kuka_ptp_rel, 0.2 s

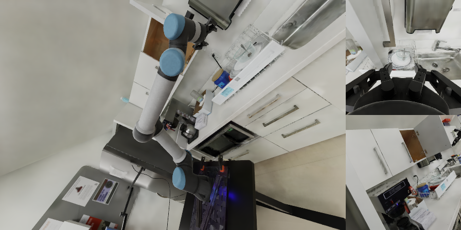R joints -242 -62 60 -109 -37 -64, 636 -501 487, 81 17 -56, 21 -98 0, 58. Camera -50 -759 571, 51 85 -16, 31 -36 -88

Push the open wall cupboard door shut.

PTP_REL {A1 0.12, A2 -1.23, A3 1.83, A4 -0.75, A5 -0.05, A6 0.19}
GRIP(58.5)
